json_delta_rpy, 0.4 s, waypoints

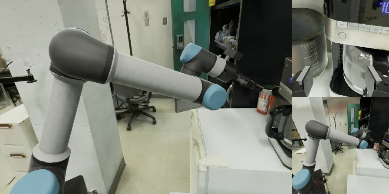R 790 -63 268, 75 -43 -50, -50 -87 0, 56. Camera 150 -454 529, 39 84 -39, 89 -45 -10

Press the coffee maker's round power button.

{"arm": {"position": {"x": 27.3, "y": -11.7, "z": -12.4}, "rotation": {"roll": -3.0, "pitch": -4.8, "yaw": 0.2}, "grip": 0.06}}
